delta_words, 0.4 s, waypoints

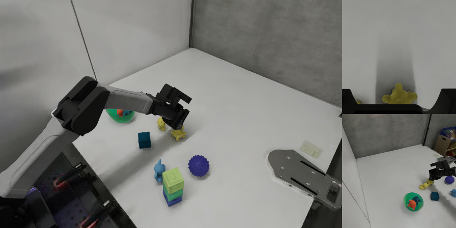R 28 639 598, 51 73 46, 66 0 -75, 45. Camera 721, 0 69 73, 100 0 0

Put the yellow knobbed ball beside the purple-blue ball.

R right 8 down 13 away 5 tipaway 0 open 1
